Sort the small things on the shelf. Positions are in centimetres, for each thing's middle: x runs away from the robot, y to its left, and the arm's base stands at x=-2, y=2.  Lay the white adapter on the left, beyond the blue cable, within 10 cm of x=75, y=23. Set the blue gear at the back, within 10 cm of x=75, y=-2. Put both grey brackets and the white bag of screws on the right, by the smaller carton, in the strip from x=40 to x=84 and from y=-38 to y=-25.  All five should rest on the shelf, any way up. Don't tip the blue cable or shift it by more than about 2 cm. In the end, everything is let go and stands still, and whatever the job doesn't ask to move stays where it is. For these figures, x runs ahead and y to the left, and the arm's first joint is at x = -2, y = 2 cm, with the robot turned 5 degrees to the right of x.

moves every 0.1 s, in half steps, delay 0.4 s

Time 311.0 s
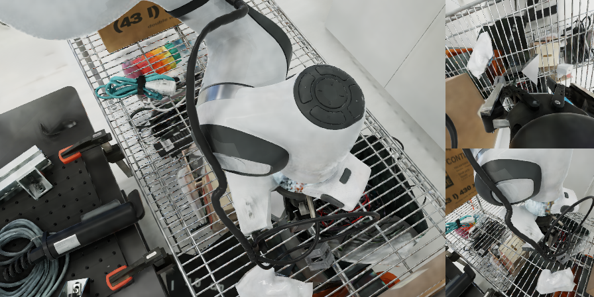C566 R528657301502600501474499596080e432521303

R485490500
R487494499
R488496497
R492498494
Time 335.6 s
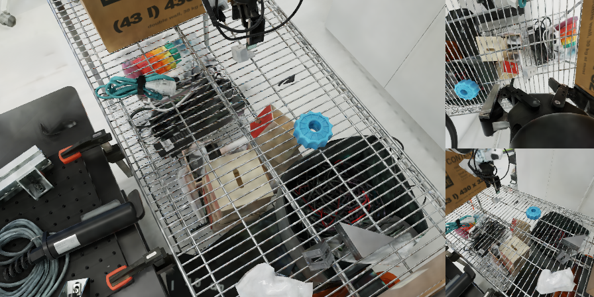C566 R510656396500600500466500594089e421546328

R502500505
R502500505
R503502503
R501504503
R502504501
R502504501
R502504501
R502504501
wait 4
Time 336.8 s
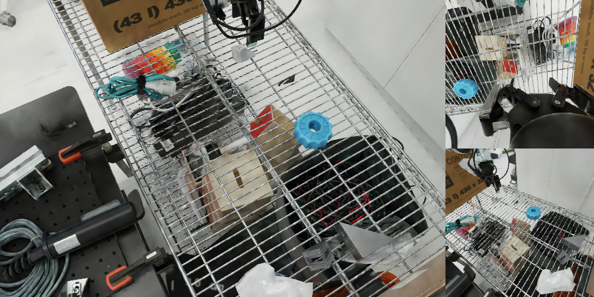C566 R511656396500600500466500594089e421546328

hold
R496498498
R496500498
R496500498
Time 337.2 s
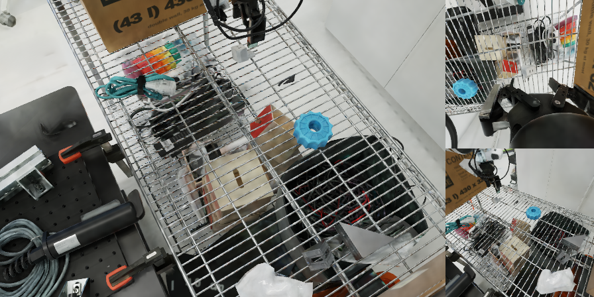C566 R511656396500600500466500594089e421547328

R496500498
hold
hold
hold
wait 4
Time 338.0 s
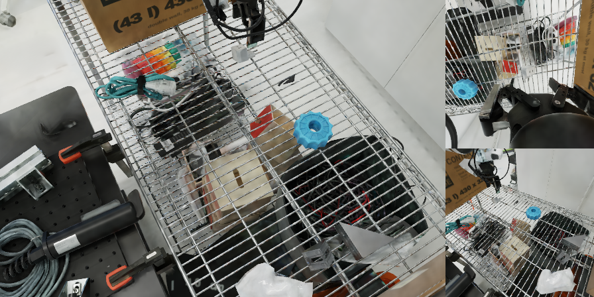C566 R511656396500600500466500594089e421547328

hold
hold
hold
hold
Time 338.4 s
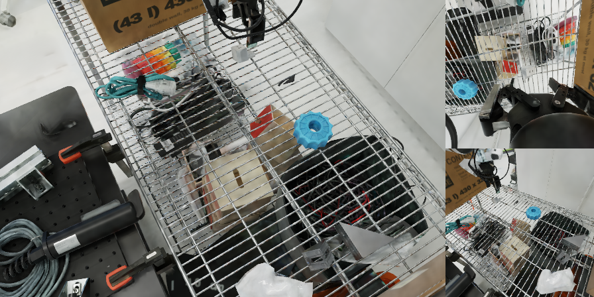C566 R511656396500600500466500594089e421547328

done
